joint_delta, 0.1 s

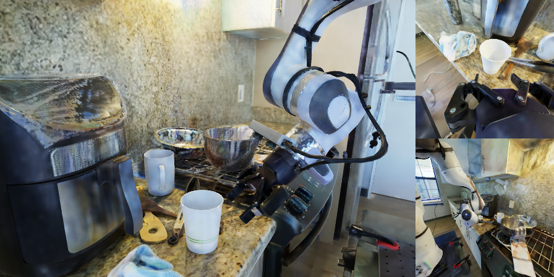R joints 1 6 1 -157 122 143 19, 436 95 47, 54 54 -65, 71 -70 1, 85. Camera 220 542 335, 52 -82 -25, -84 -54 0

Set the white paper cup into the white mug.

R501506501505502501500500
